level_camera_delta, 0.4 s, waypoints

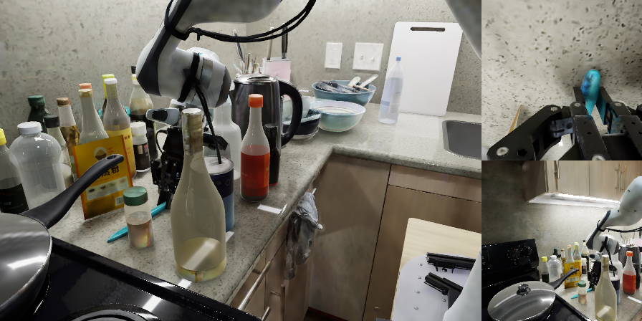R -168 407 680, -24 90 -37, 83 0 -56, 19. Camera 422, 0 41 91, 100 0 0

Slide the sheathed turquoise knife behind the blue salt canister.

R497500498500500500519
